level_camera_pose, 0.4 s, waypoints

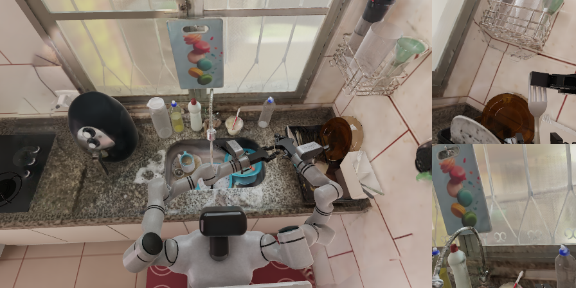R 272 847 567, -39 24 89, 92 12 37, 5. L 266 920 535, 92 2 40, 38 -39 -84, 40. Camera 1150, 0 85 53, 100 0 0
R568712392461524589592512537005 L566730384592502540538461416040

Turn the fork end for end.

R568712392461524589592512537000 L571730386592502540537461416040
